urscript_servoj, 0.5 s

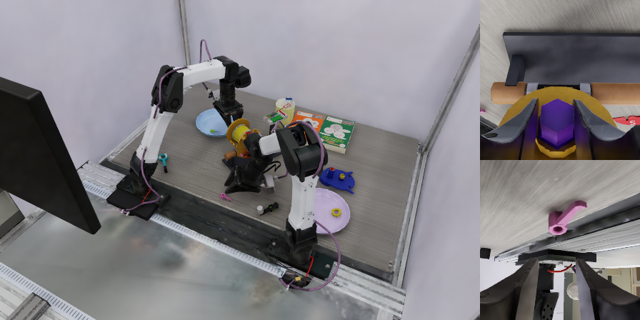R joints 50 97 52 -33 -26 112, 128 13 54, -22 42 -88, -86 -52 -3, 30. L joints -22 122 113 -82 0 -83, 360 119 132, 0 0 -100, 87 -49 0, 24. Camera -623 -412 1006, 65 33 -69, 45 -89 0
servoj([0.8698, 1.7005, 0.9162, -0.5825, -0.4505, 1.9484]) # right
rq_move(166) # right
servoj([-0.3915, 2.1261, 1.9772, -1.4277, -0.0077, -1.4499]) # left
rq_move(185) # left

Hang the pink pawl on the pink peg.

servoj([0.9083, 1.7887, 0.8913, -0.4615, -0.4399, 1.9849]) # right
rq_move(255) # left
